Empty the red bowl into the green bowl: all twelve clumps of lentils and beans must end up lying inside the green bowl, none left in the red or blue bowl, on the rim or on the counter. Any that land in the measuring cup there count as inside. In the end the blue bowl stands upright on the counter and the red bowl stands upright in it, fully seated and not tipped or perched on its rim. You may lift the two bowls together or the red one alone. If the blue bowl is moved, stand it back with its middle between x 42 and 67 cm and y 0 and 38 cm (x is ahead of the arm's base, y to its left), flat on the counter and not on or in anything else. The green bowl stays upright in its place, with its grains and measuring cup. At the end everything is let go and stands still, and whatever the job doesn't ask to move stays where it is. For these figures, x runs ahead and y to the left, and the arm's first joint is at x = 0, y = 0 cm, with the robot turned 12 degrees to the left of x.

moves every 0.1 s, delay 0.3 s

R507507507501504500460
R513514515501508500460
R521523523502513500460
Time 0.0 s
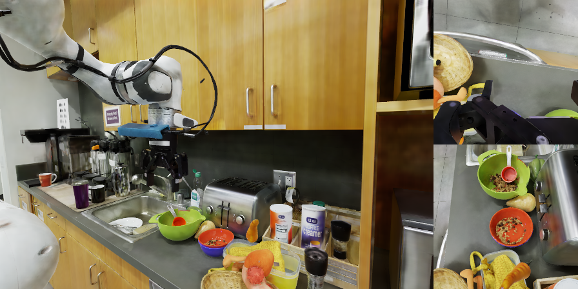C505 R462541395493600498413495549087e411453293

R526529527502516501470
R527531529503518502480
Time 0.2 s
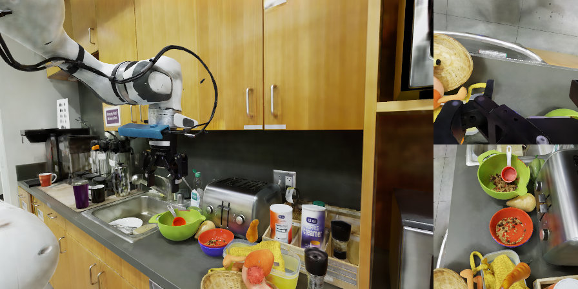C505 R463542396493600498414495551073e412453294

R528531531503519502490
R528530532503520502500
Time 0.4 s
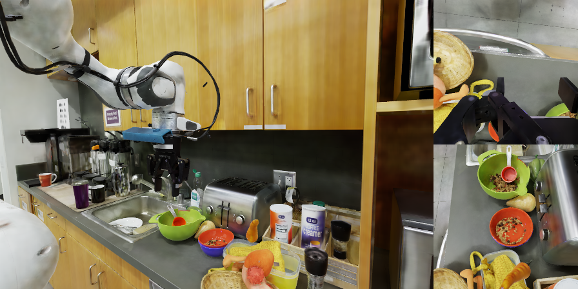C505 R467546400494600500417495556054e414451298

R525525530503519502500
R525525531503520502500
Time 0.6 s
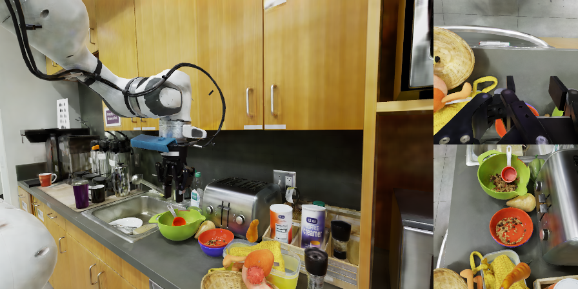C505 R471551403494600502423494563043e416450303

R526526532504521502500
R522522528503518502500
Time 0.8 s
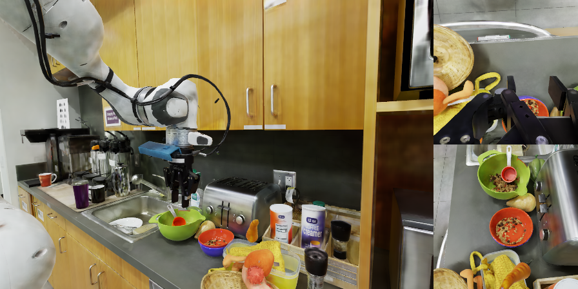C505 R474555407494600504429492570043e419449308

R523524528503519502500
R524526530504522502500
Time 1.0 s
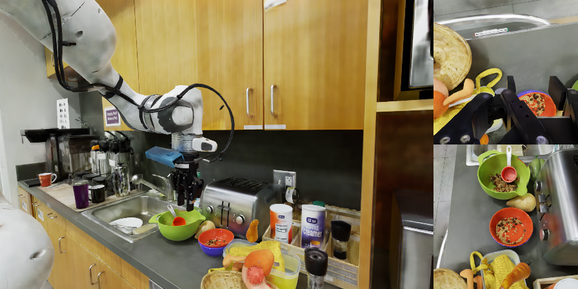C505 R478559411494600507436491576043e422449313

R520520525503518502500
R520523525503519502500
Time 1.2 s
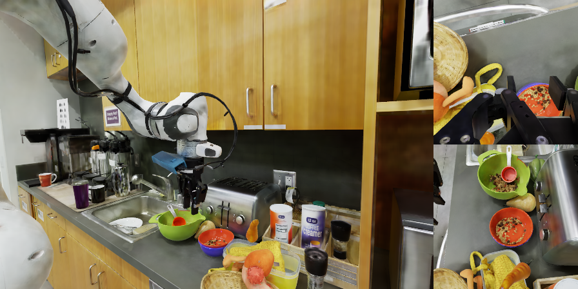C505 R481563414494599509442490581043e425449317

R521524527504522502500
R522526528505525501500
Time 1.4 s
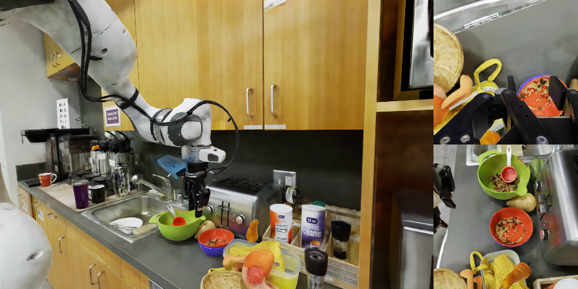C505 R484567418495599511451488586043e428449321

R522529528504526502500
R520529526504526502500
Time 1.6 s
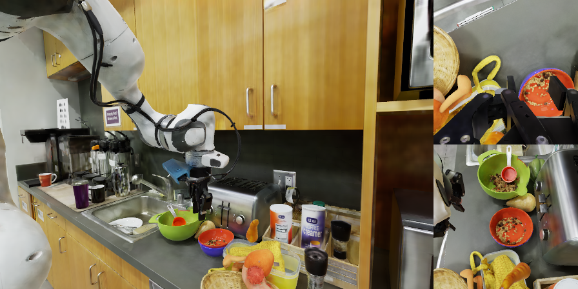C505 R487570421496599513459486590043e430450325

R518527525505526502500
R513519519504520502500
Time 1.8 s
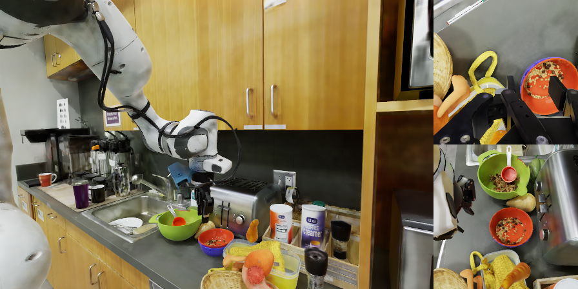C505 R490574424497599516471484594043e433451330

R510517516504519502500
R508514515504519502500
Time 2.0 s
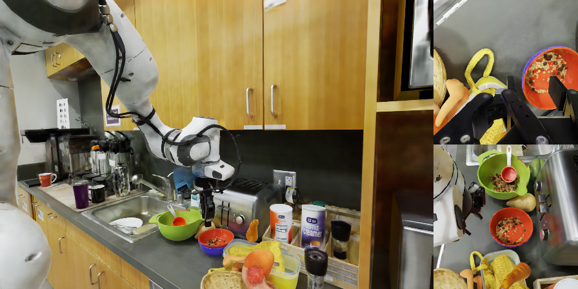C505 R492579427499598518483482597043e436452334

R507512514503517501500
R506512513503516501500
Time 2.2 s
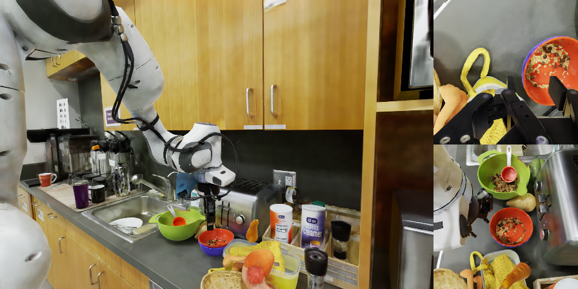C505 R494582429500598520492481598043e438453336

R504511512503515501500
R503510511503514501500
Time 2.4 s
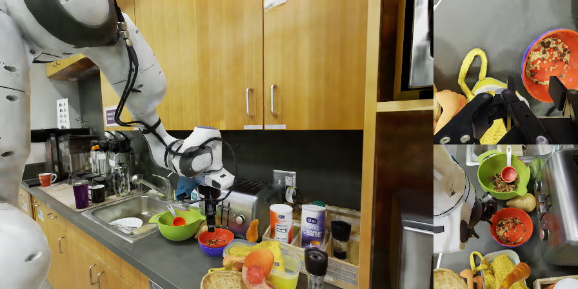C505 R495584430502598521500479598043e439453338

R502509510503513501500
R501506509502510501500
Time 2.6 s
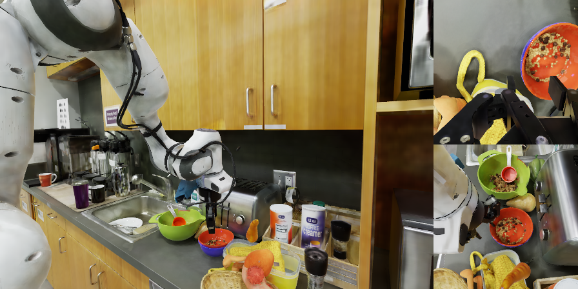C505 R496586431503598522507478597043e440454340

R500506508502511501500
R500507507503512501500
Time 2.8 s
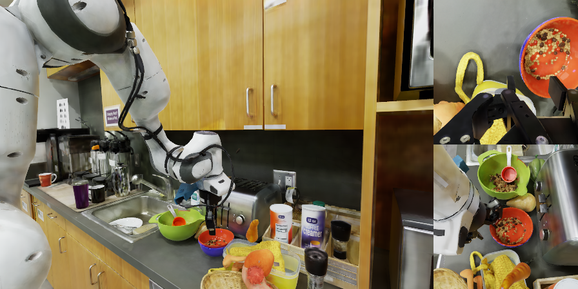C505 R497587432505597523513477596043e441455341

R501506506502510501500
R500505504502507501500
